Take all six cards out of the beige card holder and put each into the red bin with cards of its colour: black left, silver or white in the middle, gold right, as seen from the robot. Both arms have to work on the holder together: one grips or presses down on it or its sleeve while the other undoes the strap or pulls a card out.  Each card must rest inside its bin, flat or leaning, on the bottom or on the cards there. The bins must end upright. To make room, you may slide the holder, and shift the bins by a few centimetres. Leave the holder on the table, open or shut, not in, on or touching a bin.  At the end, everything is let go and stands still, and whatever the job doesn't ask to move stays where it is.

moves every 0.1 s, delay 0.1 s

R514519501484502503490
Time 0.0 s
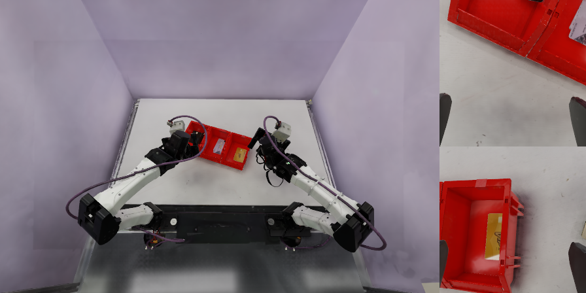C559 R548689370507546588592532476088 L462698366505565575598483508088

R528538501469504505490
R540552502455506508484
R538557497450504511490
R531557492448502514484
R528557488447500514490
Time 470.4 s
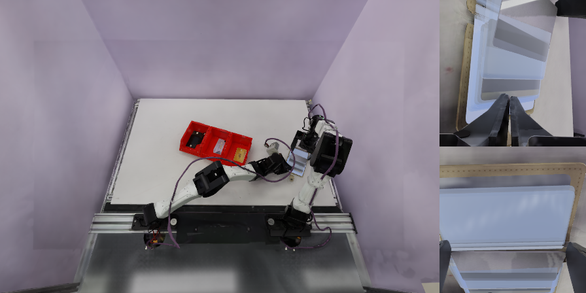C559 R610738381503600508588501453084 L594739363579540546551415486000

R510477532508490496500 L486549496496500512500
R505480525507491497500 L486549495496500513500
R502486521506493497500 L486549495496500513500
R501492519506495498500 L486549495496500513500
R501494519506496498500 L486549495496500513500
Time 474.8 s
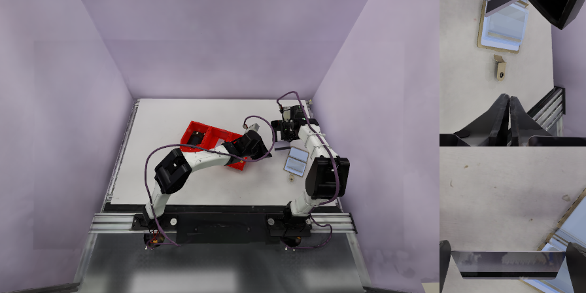C559 R575712389491586550598500518084 L556705363575553541561422489000

R417491512504469500500 L429471455504504497500
R416491515504469500500 L431475453505503497500
R416492514503468500500 L432477452506503496500
R415492511502468500500 L433478454506502496500
R415492509501468500500 L432482456506501496500
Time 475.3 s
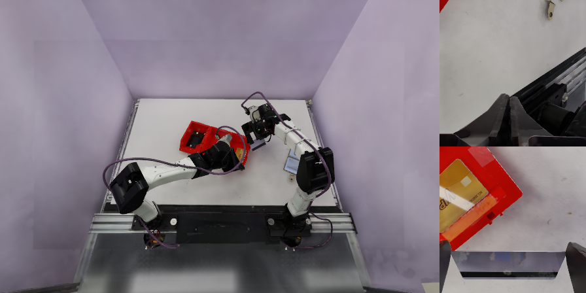C559 R541712391472586543584500555084 L523705345571559540567426490000

R415493507501468500500 L431486456505500498500
R415494505500467501500 L456487472505500498500
R416495504500467500500 L479487487504501498500
R416495503499467500500 L500489500503501498500
R417496501499467500500 L505492502503502498500
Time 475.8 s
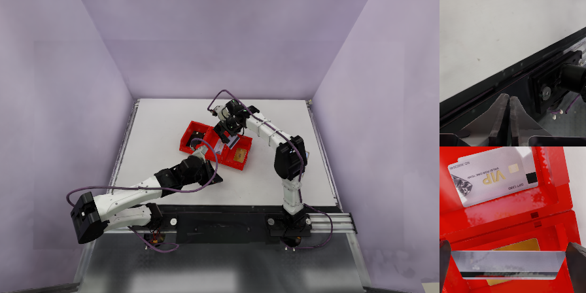C559 R506712395458586529556499583084 L502703332570557542567427488000

R446497497498475500500 L506489502503502496500
R477498492497484499500 L507484503504501495500
R504498489496492498500 L507484503504501494500
R508491495499496499500 L507484503504501494500
R504488502501498502500 L506485503503501495500
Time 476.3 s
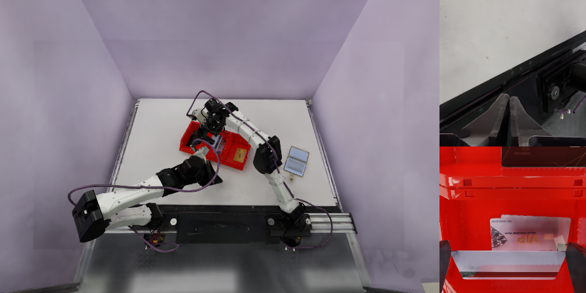C559 R487715393455588515534501594084 L501704332569559541568428488000

R503487504502498503500 L505488502502501496500
R502487504502499503500 L503492501
R501487504502499503500 L503493500
R499488503502500502500 L502494500
R498490501 L502495500
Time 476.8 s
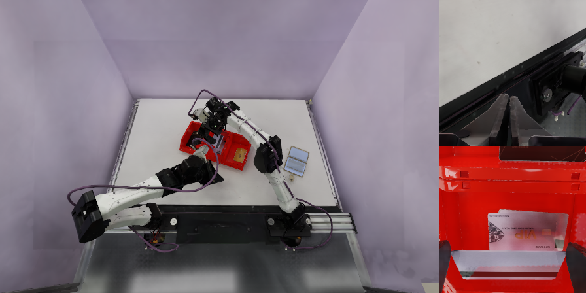C559 R488714394454587515533502594084 L502702332571556543566426486000

R499494499 L501497500
R500499498
hold
hold
hold
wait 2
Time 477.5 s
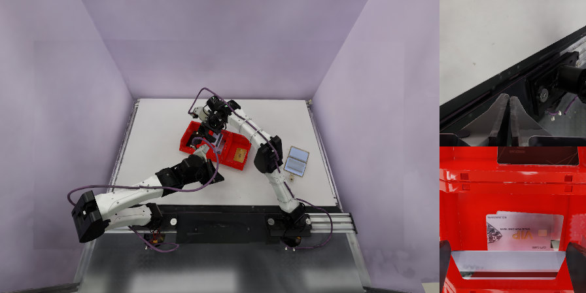C559 R488712394453587516533501594084 L503701332572555543565426486000

hold
hold
hold
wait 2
R501516501
R502532500
